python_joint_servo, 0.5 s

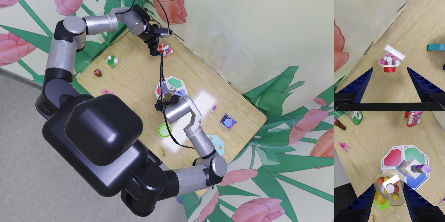R joints -52 -43 52 -121 -60 80 -76, 297 -16 138, 9 41 -91, 90 -43 -10, 67. L joints -65 58 -72 -65 103 42 126, 520 220 86, 32 -39 -86, -77 -64 0, 102. Camera 157 -153 1235, 9 8 -99, 68 -73 0
right.servo_j([-0.899, -0.752, 0.902, -2.112, -1.050, 1.398, -1.322])
right.gripper.move(0.067)
left.servo_j([-1.135, 1.004, -1.262, -1.137, 1.799, 0.733, 2.207])
left.gripper.move(0.102)

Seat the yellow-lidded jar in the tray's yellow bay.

right.servo_j([-0.873, -0.761, 0.912, -2.108, -1.003, 1.351, -1.345])
right.gripper.move(0.026)
left.gripper.move(0.103)
